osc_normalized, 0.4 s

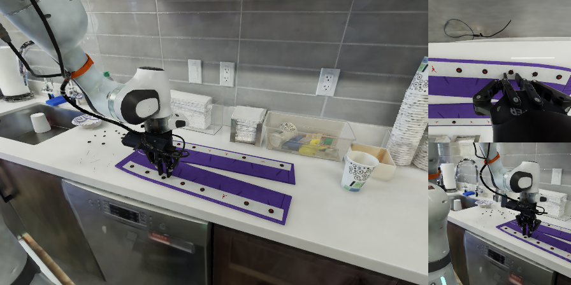R 446 -1 25, 1 -1 -100, -19 98 -1, 29. Camera 28 -467 481, 74 47 -49, 55 -84 1

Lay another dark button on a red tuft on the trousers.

[0.058, 0.191, 0.126, 0.000, 0.003, 0.009, 0.35]
